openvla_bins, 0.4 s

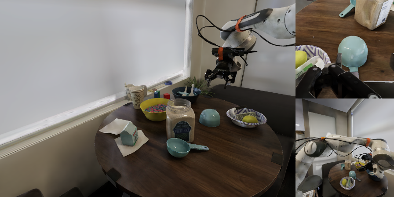R 338 -61 729, -46 78 -43, -82 -18 55, 76. Camera 393, -8 -92 -38

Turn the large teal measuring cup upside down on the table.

127 129 128 128 128 128 253
